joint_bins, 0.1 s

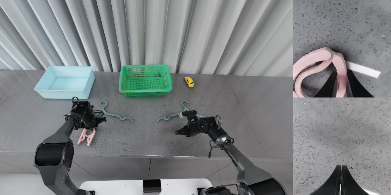R joints 13 81 -56 7 54 -1, 287 -212 65, 28 15 -95, 21 -97 -10, 0. L joints -2 105 -75 0 67 -19, 341 301 18, -2 0 -100, 33 -94 -1, 11. Camera -47 16 788, 63 -3 -78, -2 -100 2

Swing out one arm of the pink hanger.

128 128 128 128 128 128 0 128 128 128 128 128 128 0
